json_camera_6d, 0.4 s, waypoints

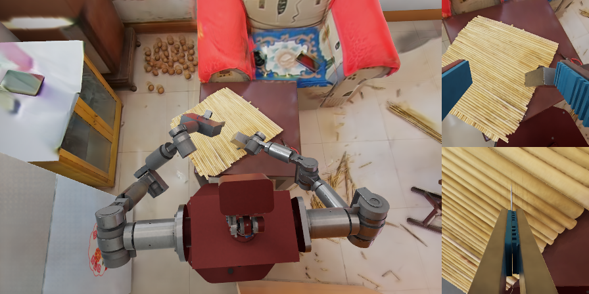R 96 2 1436, -25 16 95, 87 47 15, 0. L -28 -113 1140, 40 -20 89, 88 35 -31, 73. Camera 1416, -1 -33 -95
{"right": {"position": [0.096, 0.002, 1.436], "rotation": [0.425, -0.867, 0.261, 0.869, 0.471, 0.151], "gripper": 0.000}, "left": {"position": [-0.028, -0.113, 1.140], "rotation": [0.252, -0.913, -0.321, 0.881, 0.353, -0.315], "gripper": 0.073}}

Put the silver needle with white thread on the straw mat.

{"right": {"position": [0.086, -0.003, 1.440], "rotation": [0.479, -0.839, 0.257, 0.836, 0.526, 0.160], "gripper": 0.000}, "left": {"position": [-0.026, -0.114, 1.138], "rotation": [0.258, -0.909, -0.326, 0.878, 0.362, -0.313], "gripper": 0.074}}
